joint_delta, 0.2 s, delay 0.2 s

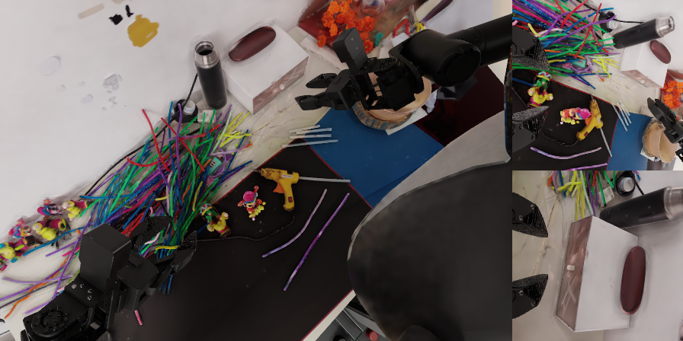R joints -15 -69 54 -134 -80 16 -52, 390 -189 112, 69 13 -71, 17 -98 -1, 50. L joints 38 53 35 -136 19 34 -69, 304 261 213, 20 -68 -71, -96 -29 0, 49. Camera 159 195 754, 23 -21 -95, -68 -73 0

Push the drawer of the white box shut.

done
